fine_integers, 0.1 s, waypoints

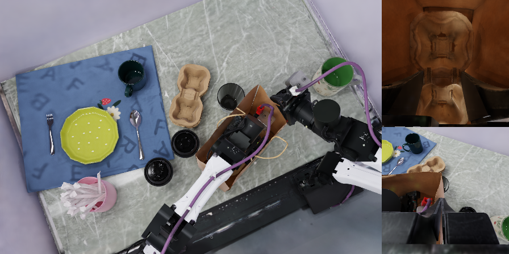R 247 -181 312, 87 32 -38, 35 -94 1, 3. L 194 -80 117, 21 -45 -87, -91 -42 0, 70. Camera 66 139 1309, 20 -8 -98, -42 -91 -1
24657,-18112,31189,-24202,-4434,-16228,290,19440,-8028,11651,23530,-15067,6234,6962

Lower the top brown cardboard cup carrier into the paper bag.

24609,-17965,30400,-23999,-4699,-16191,76,19048,-7599,10096,23652,-15154,5998,5520
